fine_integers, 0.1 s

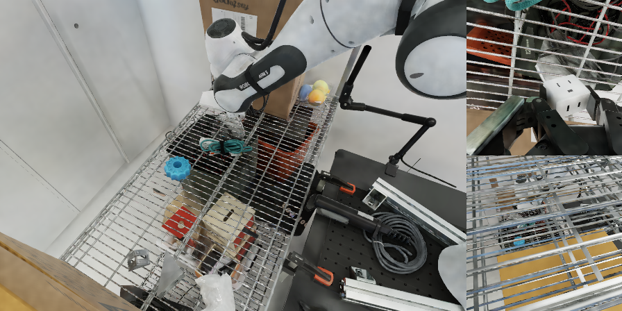R 724 -214 90, 6 -24 -97, 98 22 1, 47. Camera 395 362 679, 31 -54 -78, -87 -49 0
72358,-21392,9040,18325,22873,-2273,4656

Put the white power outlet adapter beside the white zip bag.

74273,-22250,3737,19251,22121,-2491,653
